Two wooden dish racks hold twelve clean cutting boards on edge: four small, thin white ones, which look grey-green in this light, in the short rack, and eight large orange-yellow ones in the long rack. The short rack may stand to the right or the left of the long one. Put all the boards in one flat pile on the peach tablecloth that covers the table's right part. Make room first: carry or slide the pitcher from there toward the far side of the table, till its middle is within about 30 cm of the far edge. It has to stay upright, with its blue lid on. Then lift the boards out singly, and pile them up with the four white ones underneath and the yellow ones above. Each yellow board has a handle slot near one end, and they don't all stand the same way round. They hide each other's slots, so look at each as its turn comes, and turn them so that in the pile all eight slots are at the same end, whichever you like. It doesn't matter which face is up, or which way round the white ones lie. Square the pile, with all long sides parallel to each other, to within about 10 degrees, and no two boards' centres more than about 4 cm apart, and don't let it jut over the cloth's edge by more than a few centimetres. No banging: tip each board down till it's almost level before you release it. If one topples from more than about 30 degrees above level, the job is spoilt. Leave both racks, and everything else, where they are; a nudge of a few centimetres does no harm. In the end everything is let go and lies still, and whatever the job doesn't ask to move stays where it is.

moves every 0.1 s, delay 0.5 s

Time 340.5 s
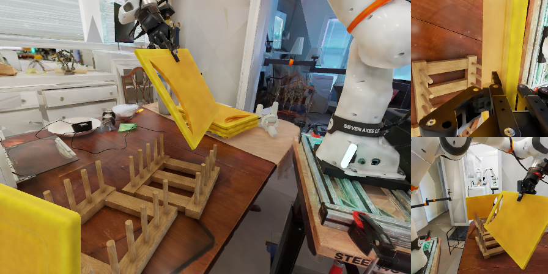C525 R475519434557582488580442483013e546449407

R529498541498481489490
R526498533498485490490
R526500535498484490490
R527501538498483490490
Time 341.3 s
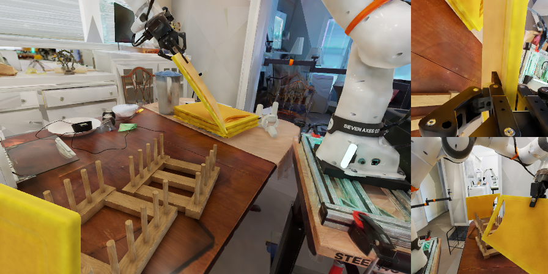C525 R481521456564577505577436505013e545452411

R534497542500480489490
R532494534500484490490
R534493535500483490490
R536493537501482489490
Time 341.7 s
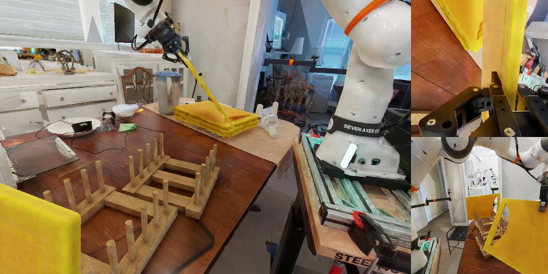C525 R483524468564575515574434515013e546452412

R537493542501480488490
R536492533501484489490
R537494534501484489490
R537495536501482488490
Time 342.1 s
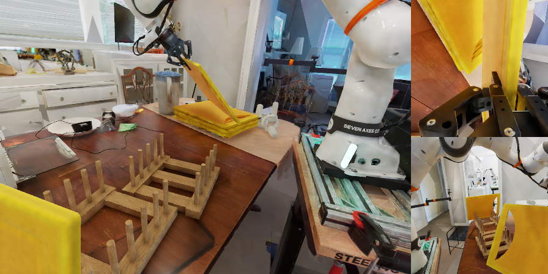C525 R486527478564573524570432523013e547451414

R537496541502480488490
R535494533502483489490
R536497533503484488490
R536500533504483487490
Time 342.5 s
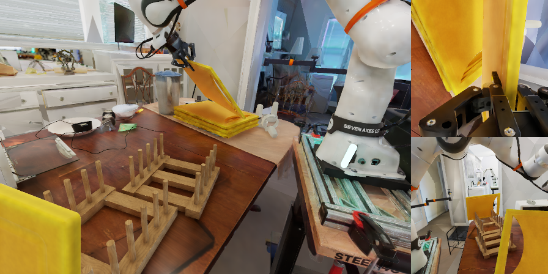C525 R489529490562571534564429531013e549449415

R536503537505482486490
R534501530504485487490
R533510521505490485490
R530518513508493483490
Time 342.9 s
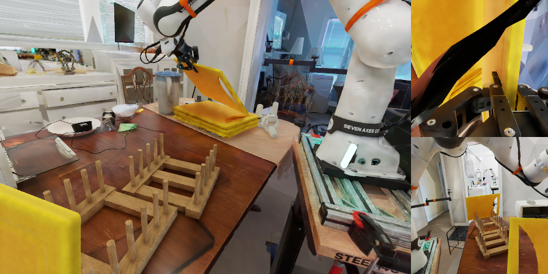C525 R492531501559568545556426538013e552446416

R527527509510495481490
R522522507510496484490
R518525506511497484490
R515523506512498484490
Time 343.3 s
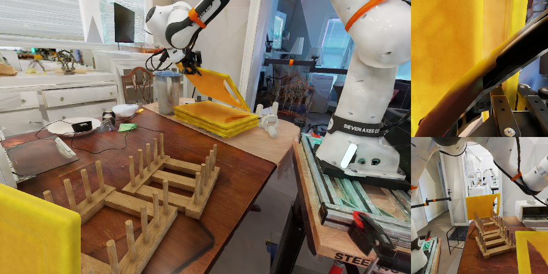C525 R497537512556562556547421540013e552447418

R514520507513498484490
R512512508512499485490
R512510507510500487490
R512508506509500488490
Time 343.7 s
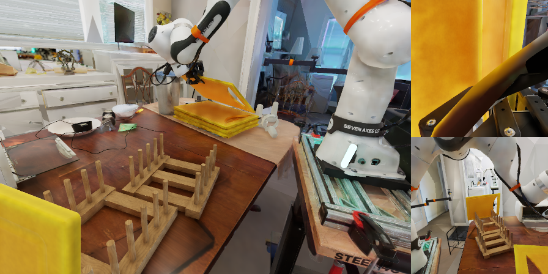C525 R501547513559554560539416538013e550451419

R513507506507500489490
R514508505506500490490
R515507504505501490490
R516506503504501491490
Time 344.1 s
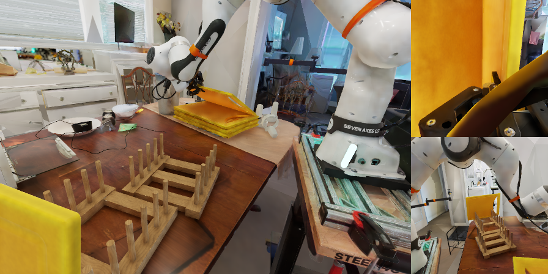C525 R501557513562544565532410531013e544459418

R516506503504501491490
R516506502504501491490
R516507502504501491490
R517506501503501491490
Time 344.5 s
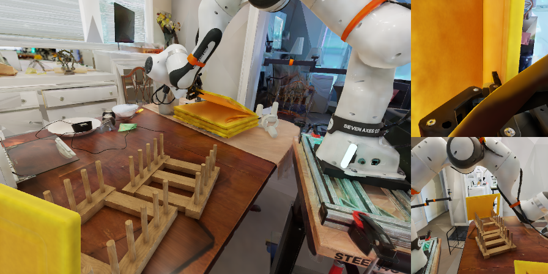C525 R500560514563540567529408527013e542464418

R517504501503501491490
R517501501502501492490
R517499501502501492490
R518499501502501492490
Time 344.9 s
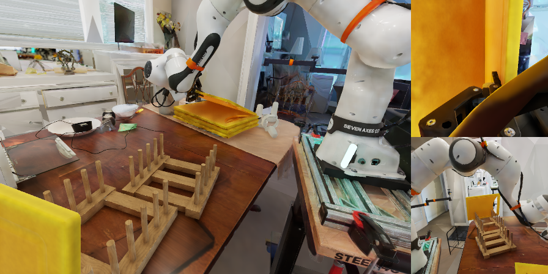C525 R500563514563538567528408526013e541467418

R518499501502501492490
R516498501502500493490
R513497500501500494490
R507494499500500496490
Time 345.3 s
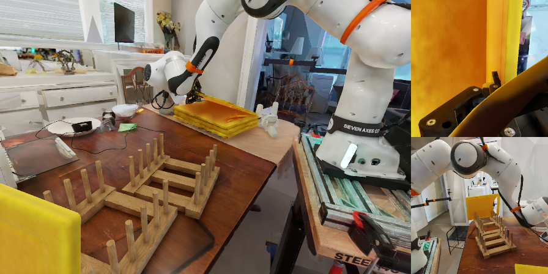C525 R500564514564537567528407525013e540469418

R502493497
R498493497
R498493497
R498494498
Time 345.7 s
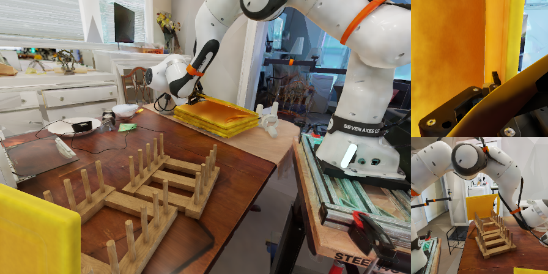C525 R504566515566533567524406524013e539470418

R499494499
R500494500
R501495500
R502497500
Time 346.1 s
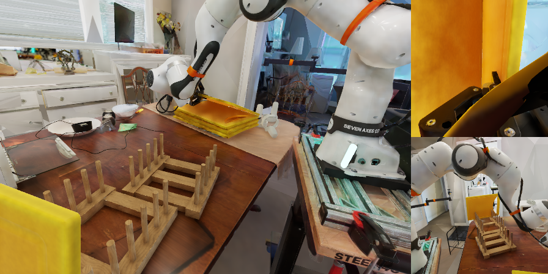C525 R504565514567532567522405523013e539470418

R502498500
R502499500
hold
hold
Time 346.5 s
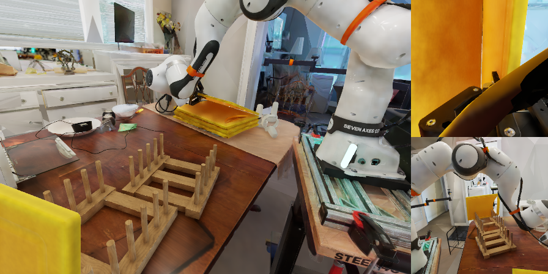C525 R503564514566532568521405524013e539470417

hold
hold
R501501501501500500525
R501501501501500500525
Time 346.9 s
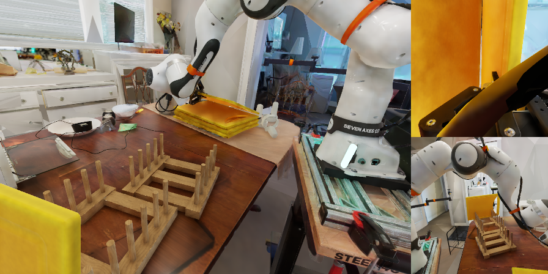C525 R504564514566532567521405524013e539469417

R501501501501500500525
R498505500500500502516
R497507499499500502507
R497508499
R497508499
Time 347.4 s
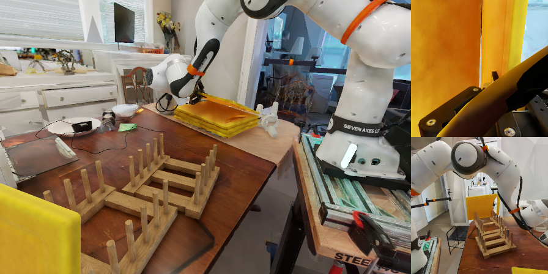C525 R504562514567531568520405523022e539469417

R497508499
R497508499
R497507499
R498506499
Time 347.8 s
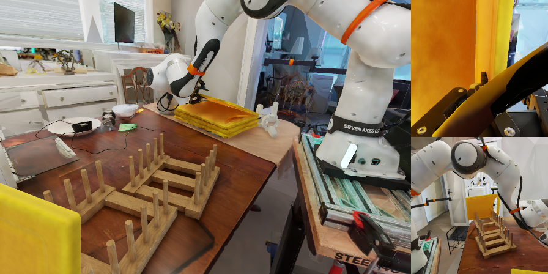C525 R505562514567530568520405523038e539469417

R498505499
R497520497495500505500
R495534496492500508500
R497532497492500508500
R499534497490501509500
R499535496488501510500
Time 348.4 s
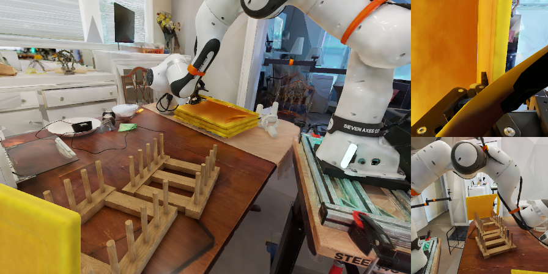C525 R504563514567531568521405523038e540469417

R494529491490501508500
R490521486492501506500
R486512482494501504500
R482507478495501503500
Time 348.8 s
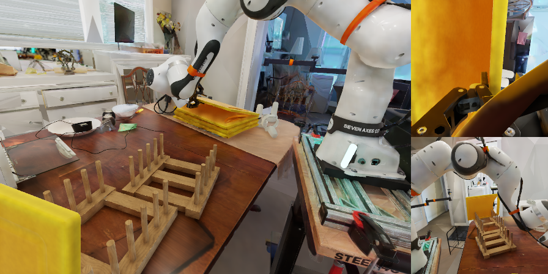C525 R502571513563541566527409530038e540469419

R479490477492501507500
R478474476488501510500
R481449479483501514500
R486431482479500516500
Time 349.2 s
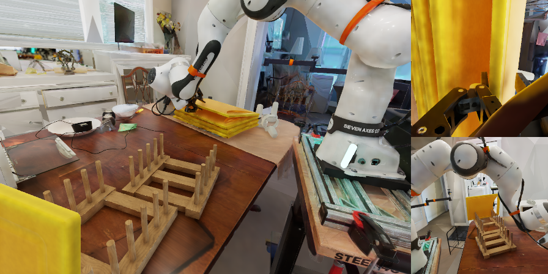C525 R500578509560550562534414537038e541469420

R497448487482499512500
R507472491487498507500
R511499491492498503500
R510517491494498500500
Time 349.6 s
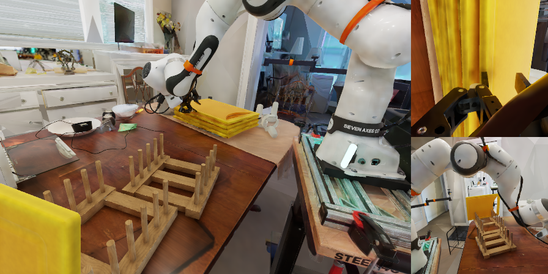C525 R493576503557558559541419541038e542466419

R508521492494498499500
R506517494495499500500
R503511498496499500500
R501506501
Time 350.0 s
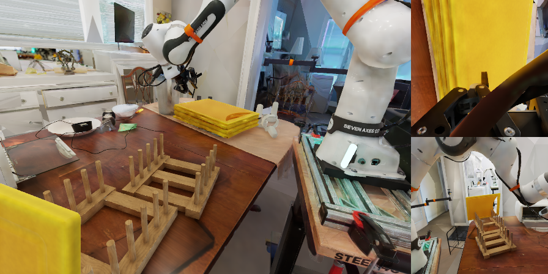C525 R488556501548571550551430550038e549452419

R500502502
hold
hold
R498500500
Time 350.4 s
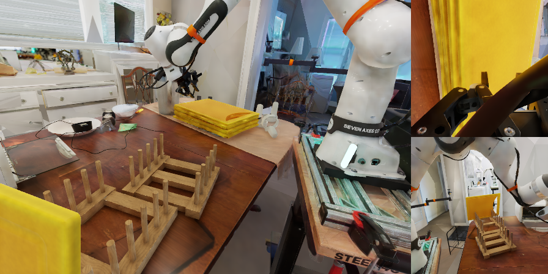C525 R490560499549573549550431553038e550451419

R498499500
hold
hold
hold
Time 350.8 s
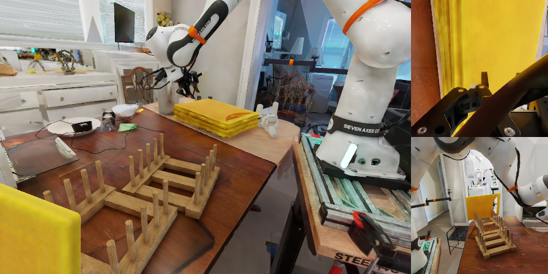C525 R491561499548574548550432554038e551451420

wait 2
R499500500e499501500
R497500498501501501500e499500499
R494500494502503503500e498500497
R490499489503504505500e498499495
R485498483504506507500e497498492
R481496478505508509500e497497490
R478495473506509511500e497495487
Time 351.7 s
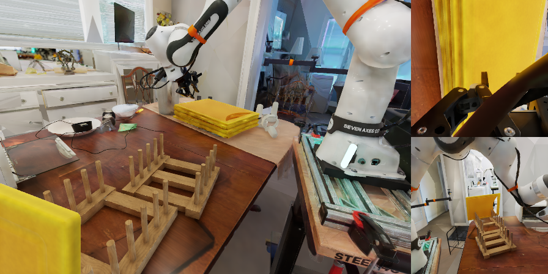C525 R490561499548574548550433555038e551451420

R475493469507511512500e497494485
R474491465508512514500e498492484
R472489460508514516500e499490482
R471488456508515517500e500488480
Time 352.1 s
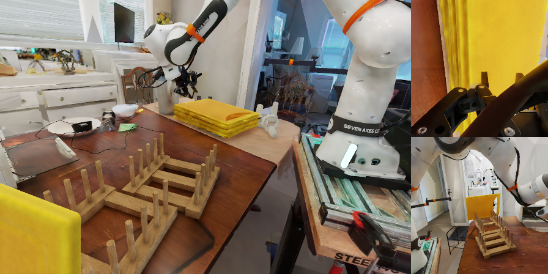C525 R487560496546576547555435552038e550450419

R470486452507517518500e500487479
R469485449507518519500e501487478
R469484445507520520500e502486477
R469484442507521521500e502486476
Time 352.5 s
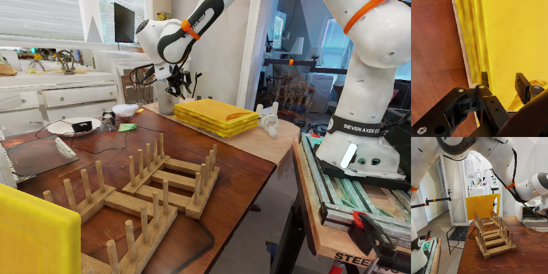C525 R478560486541578546567439542038e548450415

R469483438506522521500e503485475
R470482434505523522500e504485475
R471481431505524522500e505484474
R473481429504526522500e506484474
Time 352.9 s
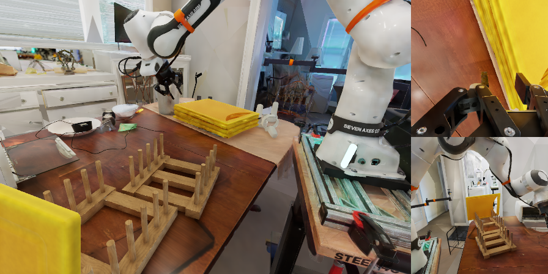C525 R467557471535583544583451527038e547448409

R476480426503527522500e507484473
R478480423502528522500e508484473
R480479421500529521500e509484474
R484478419499529520500e511484474
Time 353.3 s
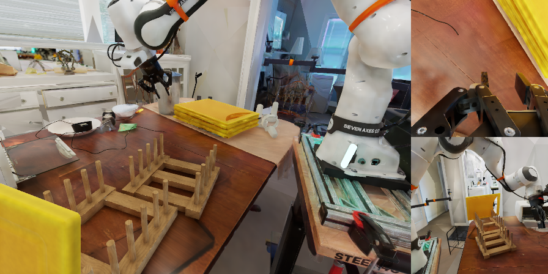C525 R457553454527587542594466510038e547446403

R487478418498530520500e512484474
R489477417498531519500e513484474
R493477415497531518500e514484475
R497476415496532517500e515484475
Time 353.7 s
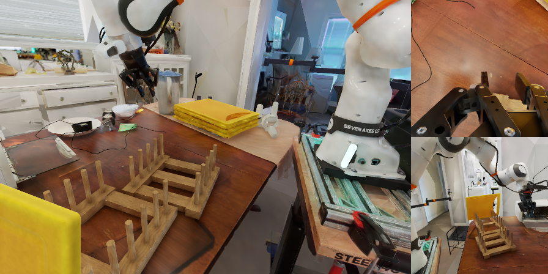C525 R446548427517592536598489482038e547443394

R500476415495532516500e516484476
R504476416494532514500e517484477
R507476417493532513500e518484478
R511476418492532512500e518484479
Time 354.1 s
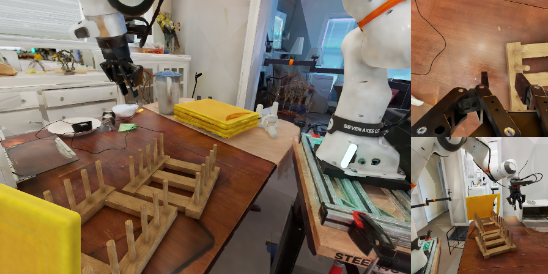C525 R440542400508596528589505455038e549440387

R514476419492532510500e519485481
R517476421491531509500e520485482
R520476424491531507500e520485483
R523476427491530506500e521485484
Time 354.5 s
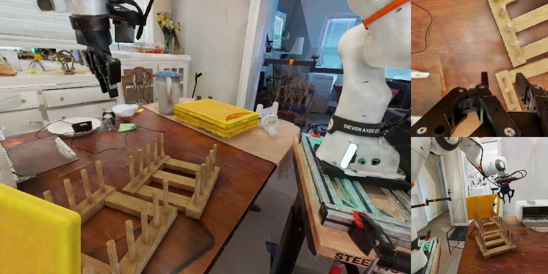C525 R438535372502598519571512430038e552437379

R525477430491530505500e521486485
R527478433491529504500e521486487
R529479436491528502500e521486488
R531480440491527501500e521487489
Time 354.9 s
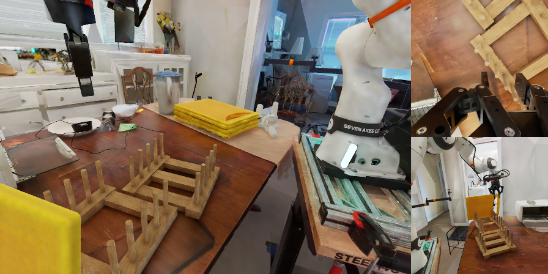C525 R440528348497599510550510414038e555435374

R531480445492526500500e520487491
R531481449492525499500e520488492
R531483453493523499500e520488493
R531484457493522498500e519488494
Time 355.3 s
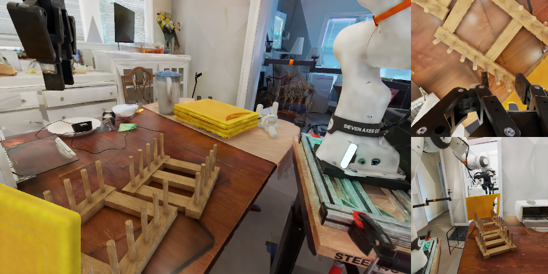C525 R446520321494600498521500402038e559433368

R530486462494520498500e518489495
R529487467495519498500e517489497
R527489472496518498500e517490498
R525491476496516497500e516490499
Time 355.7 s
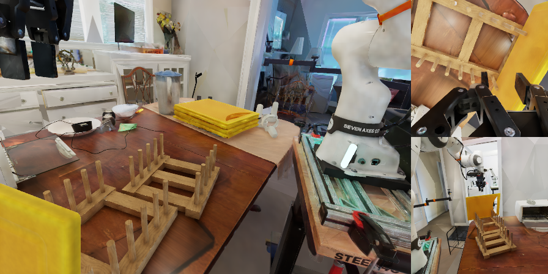C525 R452514304493599491502491400038e562431365

R523493481497514497500e515491499
R520494486497512498500e513491500
R517496492498510499500e512492501
R513498497499508499500e511492502
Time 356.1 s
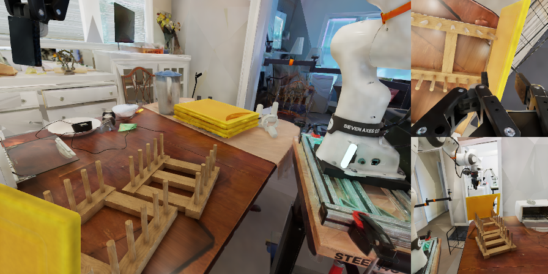C525 R460509288493598484483483403038e566430362

R511501502501507499500e510493503
R509502505501505499500
R509503506501505500500
R509503506501504500500
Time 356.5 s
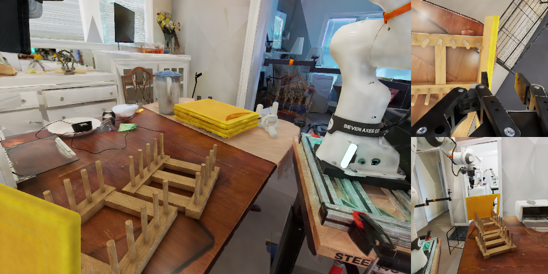C525 R464506281494598480474479406038e567429361

R509502506501504500500
R508501505501503500500
R506500504
R503500503
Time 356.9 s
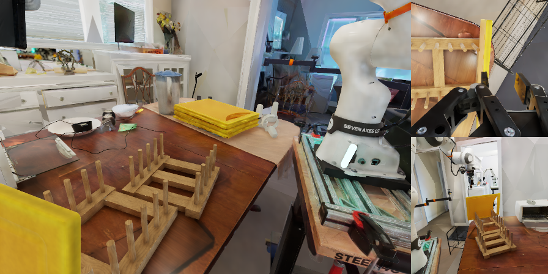C525 R464505280494598479472478406038e568428361

hold
R498501501
R497501501
R497501500
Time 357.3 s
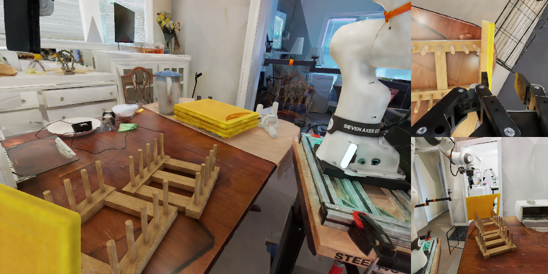C525 R467506281494598479469478407038e569427362

R497501500
R497501500
R497501499
R498500499
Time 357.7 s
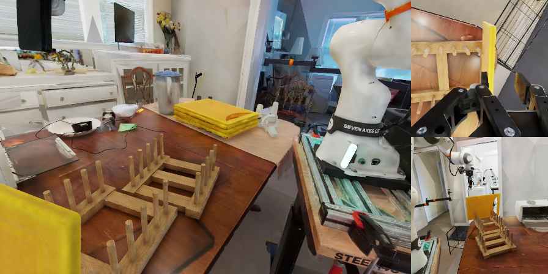C525 R467506281494598479469479408038e570426362

R498500499
R498500499
R498500499
R498500499
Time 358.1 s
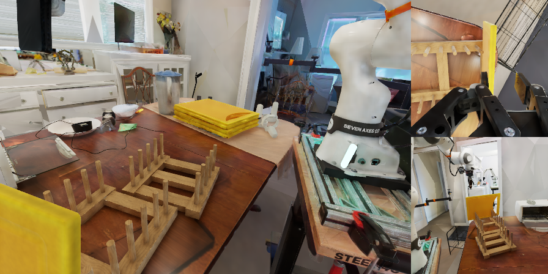C525 R467506281493598480469479407038e570427362

R486504501
R474508503
R464511505
R459514505
R457516505
R458516506501498498500
R459516507501497497500
